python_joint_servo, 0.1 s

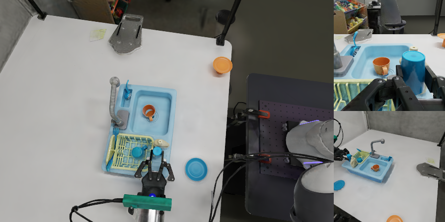R joints 48 64 -15 -81 -47 86 -32, 555 127 179, 7 -98 -18, -100 -6 -3, 36. Camera 513 174 829, 5 -31 -95, -99 -15 0
arm.servo_j([0.838, 1.120, -0.254, -1.412, -0.817, 1.497, -0.564])
arm.gripper.move(0.036)

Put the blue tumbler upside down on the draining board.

arm.servo_j([0.826, 1.199, -0.245, -1.328, -0.798, 1.470, -0.594])
arm.gripper.move(0.000)
